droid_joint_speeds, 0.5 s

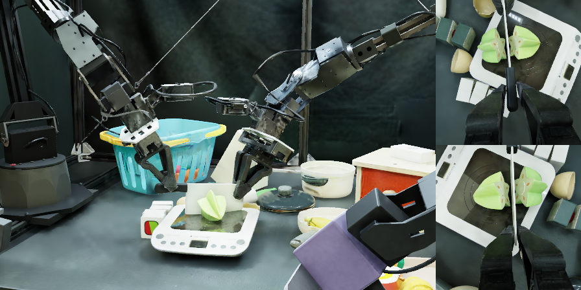R joints -10 26 2 39 42 -66, 3 71 67, -35 47 -81, 85 53 -6, 2. L joints -30 -14 50 40 42 -89, -60 174 93, 24 -48 -84, -86 -52 5, 11. Camera -879 -115 334, 95 24 -20, 24 -97 0

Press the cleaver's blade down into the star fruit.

[-0.06, 0.08, -0.11, 0.08, 0.19, 0.02, 1.00, 0.09, -0.10, 0.12, 0.00, -0.21, -0.04, 1.00]
